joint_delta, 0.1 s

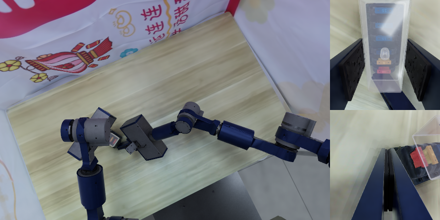R joints -49 108 42 -38 58 45 -88, 435 194 20, 13 73 -67, 90 20 39, 0. L joints -125 -111 108 -76 6 116 -56, 490 225 63, 0 -1 -100, 53 -85 1, 38. Camera 372 51 868, 14 -8 -99, -43 -90 1

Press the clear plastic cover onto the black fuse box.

L505502500502501491500489
